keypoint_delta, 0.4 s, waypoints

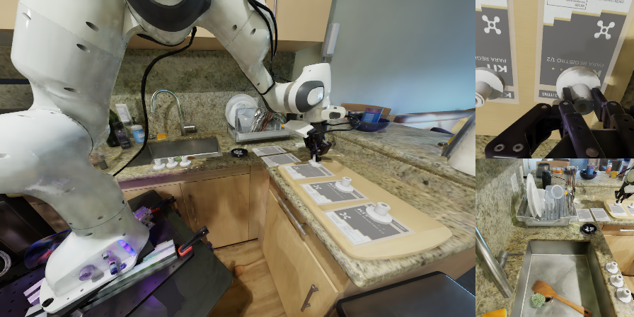R 329 282 544, 23 97 2, -21 3 98, 26. Camera 534, -1 46 89, 100 2 0

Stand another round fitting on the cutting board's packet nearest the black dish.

R523507503490503531500501480
